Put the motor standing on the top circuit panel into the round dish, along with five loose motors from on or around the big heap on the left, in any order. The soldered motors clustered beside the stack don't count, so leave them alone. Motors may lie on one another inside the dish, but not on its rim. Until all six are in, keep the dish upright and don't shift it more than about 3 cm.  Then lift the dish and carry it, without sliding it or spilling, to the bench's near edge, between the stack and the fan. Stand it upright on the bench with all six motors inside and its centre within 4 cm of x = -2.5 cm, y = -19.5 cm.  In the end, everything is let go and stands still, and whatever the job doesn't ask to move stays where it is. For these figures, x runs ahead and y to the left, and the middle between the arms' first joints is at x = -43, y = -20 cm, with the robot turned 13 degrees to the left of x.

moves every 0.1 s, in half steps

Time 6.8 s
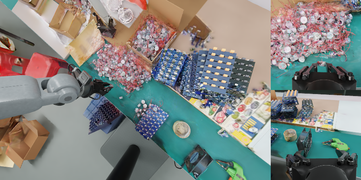C577 R542627128531560574591503459090e463558004 L433657268515597517573501431024e371512236

L563502461
L564502463e560494511
L564502463e562494509
L563502464
L563502464
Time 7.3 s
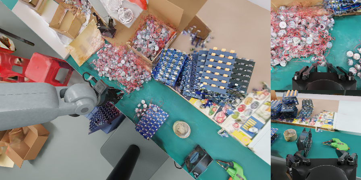C577 R542627128531560574591503459090e463558004 L449657259514598517573501432024e385512239

L563502464
L563502464
L563502464498500501490
L564500465
L564500468
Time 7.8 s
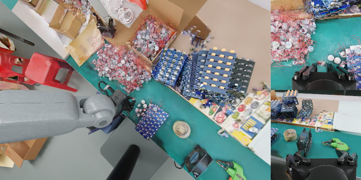C577 R542627128531560574591503459090e463558004 L466656250514598516573501432024e399513239

L564502468e536526506
L565502467e532534506
L566502464
L566500464
L565500467
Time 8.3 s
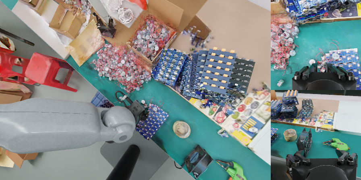C577 R542627128531560574591503459090e463558004 L482657241514598516573501431024e410519239

L565502470e531542502
L565502470498500501490e525552504
L566502464
L570500466
L565500467e536546496
